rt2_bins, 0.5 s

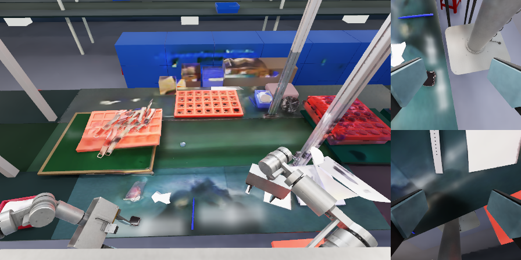R 420 -279 114, 1 0 -100, -49 -87 0, 82. L 259 272 121, -10 -57 -82, -98 18 0, 82. Base. Camera 73 2 876, 69 0 -73, -1 -100 0

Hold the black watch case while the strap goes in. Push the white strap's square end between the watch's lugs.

0 128 128 128 128 128 128 0 128 128 128 128 128 128 0 147 128 128
